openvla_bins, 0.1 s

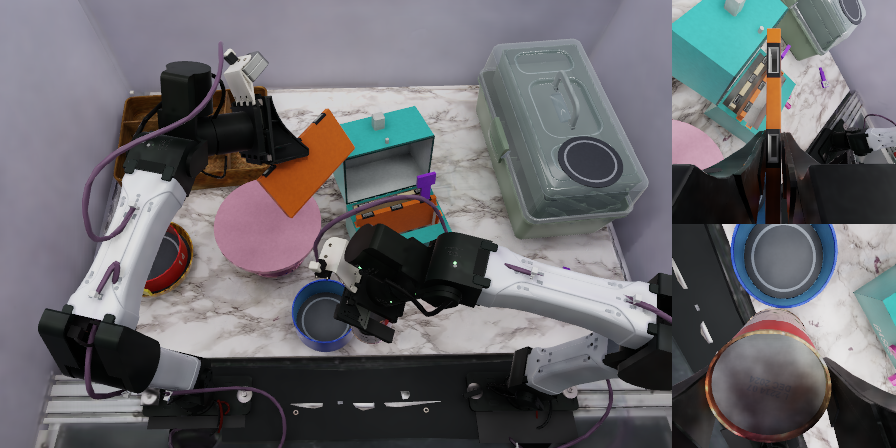R 54 137 795, -49 28 82, 28 -84 46, 74. L -63 -127 773, 81 -23 54, 58 17 -80, 10. Camera 956, -1 -48 -88

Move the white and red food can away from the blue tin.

144 131 128 127 129 132 104 146 133 125 136 130 146 0
